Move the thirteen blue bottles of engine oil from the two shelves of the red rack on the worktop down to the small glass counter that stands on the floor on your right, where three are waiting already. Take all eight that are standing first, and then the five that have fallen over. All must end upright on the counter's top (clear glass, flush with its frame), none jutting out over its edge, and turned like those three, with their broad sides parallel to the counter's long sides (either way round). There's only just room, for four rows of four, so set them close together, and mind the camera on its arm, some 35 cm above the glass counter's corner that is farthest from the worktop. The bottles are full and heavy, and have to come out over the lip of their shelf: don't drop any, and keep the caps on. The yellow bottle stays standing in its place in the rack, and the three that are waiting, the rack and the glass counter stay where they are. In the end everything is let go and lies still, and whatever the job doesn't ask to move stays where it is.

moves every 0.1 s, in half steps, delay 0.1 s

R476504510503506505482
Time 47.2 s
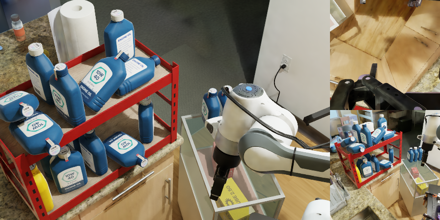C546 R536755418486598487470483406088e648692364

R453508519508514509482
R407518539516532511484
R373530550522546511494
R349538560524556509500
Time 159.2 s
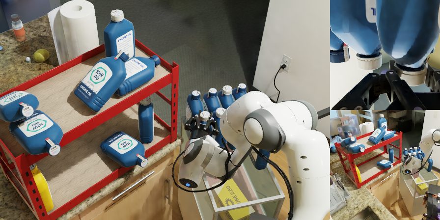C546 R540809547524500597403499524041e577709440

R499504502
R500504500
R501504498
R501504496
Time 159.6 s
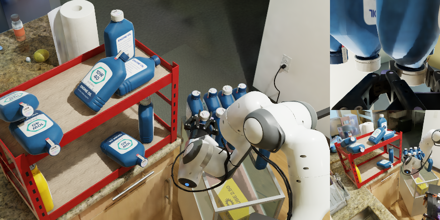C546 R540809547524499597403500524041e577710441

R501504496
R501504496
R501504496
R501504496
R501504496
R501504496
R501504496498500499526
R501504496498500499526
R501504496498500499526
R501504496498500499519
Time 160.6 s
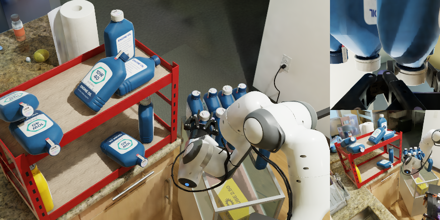C546 R540809547524499597403500524053e577710441

R501504496498500499510
R501504496
R501504496
R501504496
R501504496
hold
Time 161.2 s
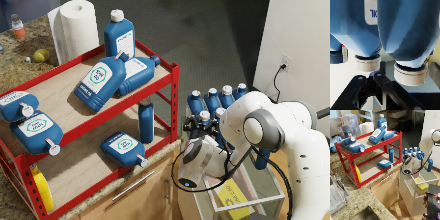C546 R540809547524500597403500524067e577710441

hold
hold
R500478500
R500458500
R499426498
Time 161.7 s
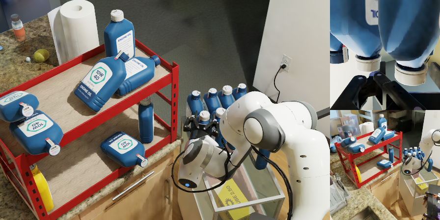C546 R540809547524499597403501524067e578709441

R499402496
R504374480489502503500
R512354466477504506500
R519340451468504509500
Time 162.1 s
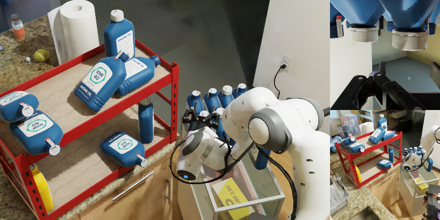C546 R539796547525502597403500525067e580701433

R524328440464504510500
R528326433462504510500
R529328429462504510500
R522332433464500510500
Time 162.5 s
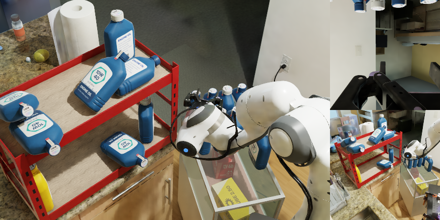C546 R541772541527522594404499528067e586684412

R512334439466496509500
R493338448469488507500
R478342456470482504500
R458348467474474503500
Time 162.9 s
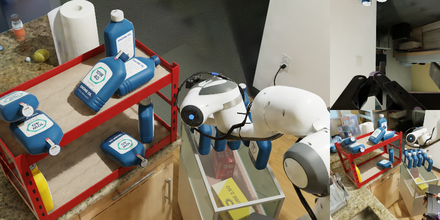C546 R540748532523541588403500526067e589676389

R439350480479468502500
R419360493483460501500
R404370501485454500500
R388384511490448499500
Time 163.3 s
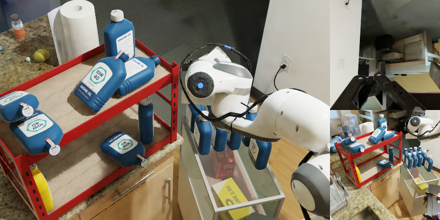C546 R530725526507551586400500509067e590675376

R380392519492446498500
R372400525495444496500
R363408532495442496500
R356414541495440496500
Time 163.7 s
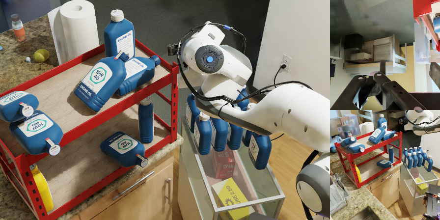C546 R513706524484553583402500481067e592675377

R350420547494440498500
R345428558498440499500
R338434567500440500500
R341456580504444501500
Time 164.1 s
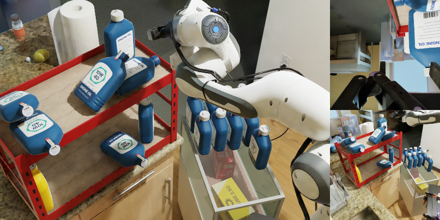C546 R493691525459553574412499452067e590676386

R346474590505448504500
R371496585503460503500
R396506576501470502500
R430510559498482501500
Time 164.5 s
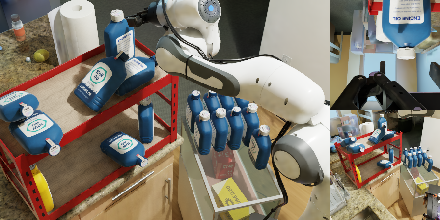C546 R475684532442548565426501433067e583680401

R458510542496488501500
R477512529494492498500
R486514521494496498500
R490518518492496498500
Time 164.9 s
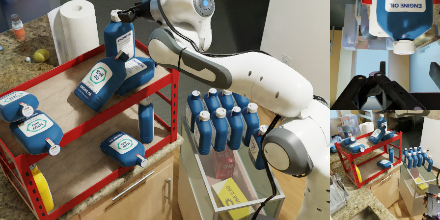C546 R469683537438546563429501429067e579683408

R491522516492498498500
R493520517494498498500
R495514515
R498506508
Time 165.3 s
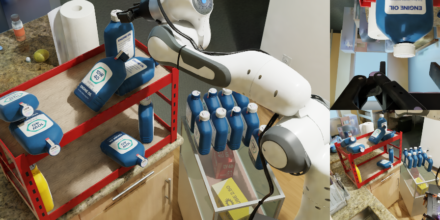C546 R468685538438549561430500428067e579684410

hold
R501496496
R502496494
R502500494
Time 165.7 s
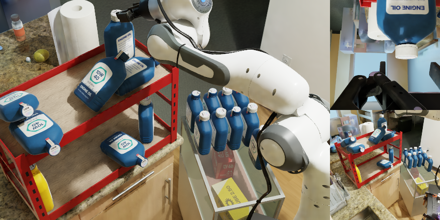C546 R467685539437549561430500428067e578685411

R503502497
R503502497
R503502497
R503502497
R503502497
R503502497
R492514506500498500500
R479526515
R465538525502496501500
R451544538
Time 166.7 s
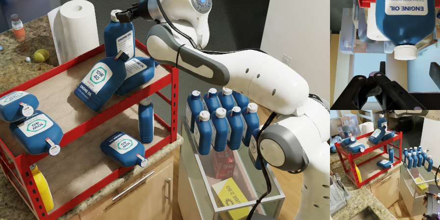C546 R467687539437549560431500428067e578685412

R447538545503496503500
R446526549505498504500
R453512545507500506500
R460504538507500506500
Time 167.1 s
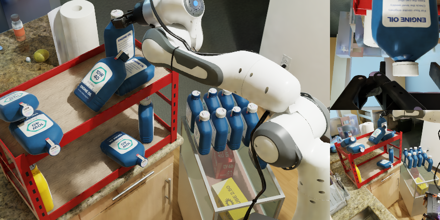C546 R462694543437551558432499426067e575689417

R470496531507502506500
R476490524507502506500
R482488520507502506500
R485490516505502506500
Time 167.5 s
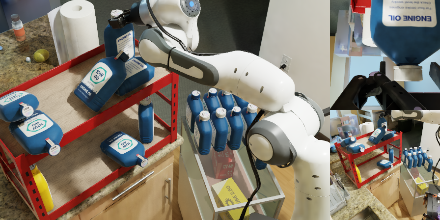C546 R460695545436550558433500426067e573691420

R485492514505502504500
R485494514505502504500
R486496513505502506500
R488498511
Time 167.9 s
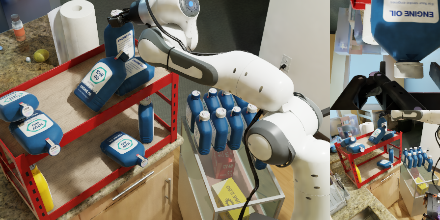C546 R459694546436549559433501426067e573692421

R494498507
hold
R502496499
R503498497
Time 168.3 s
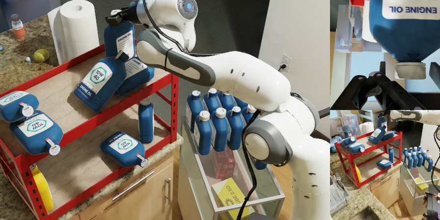C546 R457694547435547560432500426067e571693422

R503500497
R503502497
R503502497
R503502497
R503502497
R503502497
R503502497
R503502497499500498460
R503502497499500498460
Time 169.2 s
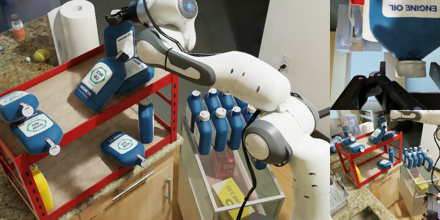C546 R457694547435547560432500427066e571694422

R503502497499500498460
R503502497499500498460
R503502497499500498460
R505502497499500498460
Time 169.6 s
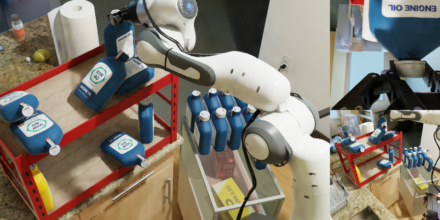C546 R457694547435547560432500426041e571693422

R505502497498500499460
R504502499498500499460
R504502499
R504502499
R504502499
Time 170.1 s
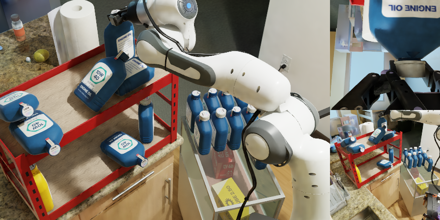C546 R457694547435547560432500426041e571693422

hold
R504484499
R504466499
R504446501
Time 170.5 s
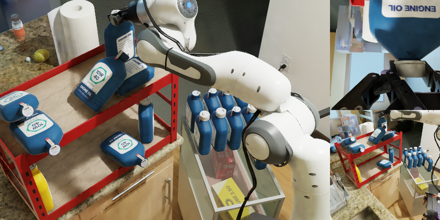C546 R458694547435548559432500426041e572693422

R501424502
R498402506505502504490
R496384507508502507490
R514376502512510510490
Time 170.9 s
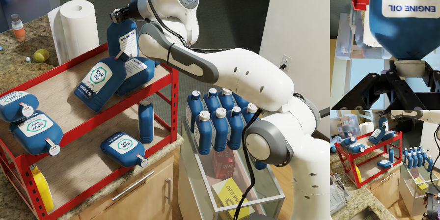C546 R460691545438553558432500427041e572693421

R531380495511518512490
R560392482510530509490
R582398468510538507490
R600406452509542505490
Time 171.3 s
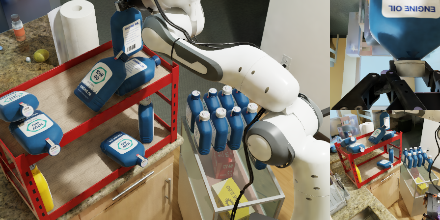C546 R466680545443552564425499434041e573691418

R608416438509544505490
R615432415509544505490
R618448397509544505490
R617468374509542505490
